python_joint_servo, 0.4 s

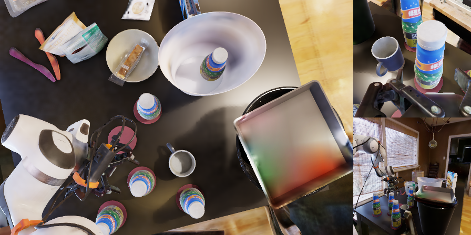R joints 7 28 20 -111 -33 91 -7, 435 73 156, -36 -67 -65, -81 57 -14, 84. Camera 519 -25 1153, 8 -3 -100, -2 -100 3
arm.servo_j([0.116, 0.487, 0.348, -1.943, -0.584, 1.584, -0.120])
arm.gripper.move(0.084)

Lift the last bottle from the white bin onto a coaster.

arm.servo_j([0.063, 0.078, 0.336, -2.033, -0.415, 1.572, 0.037])
arm.gripper.move(0.085)
